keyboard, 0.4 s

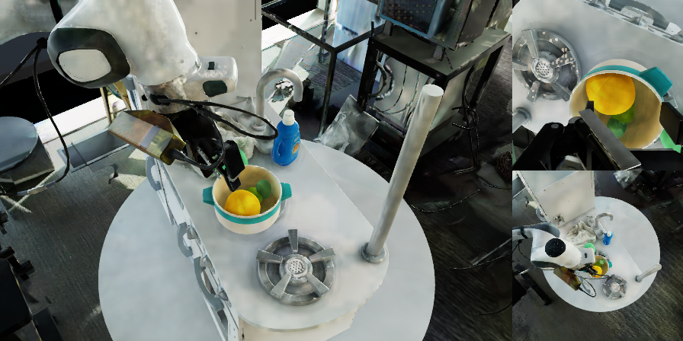R -58 529 483, 29 96 -6, -69 25 67, 66. Camera 661, 0 72 69, 100 0 0

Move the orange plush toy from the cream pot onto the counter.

> d6 f1 s2
